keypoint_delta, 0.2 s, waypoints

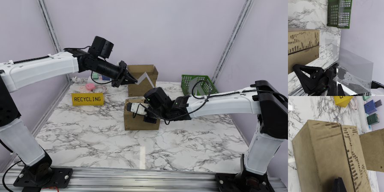R 16 491 474, -47 62 63, 15 -64 75, 0. L -24 346 513, 85 50 16, 49 -87 9, 1. Camera 640, 3 64 77, 100 -5 0

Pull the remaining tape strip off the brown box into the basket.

R502504500505507496504507496 L512480501502493503507486506
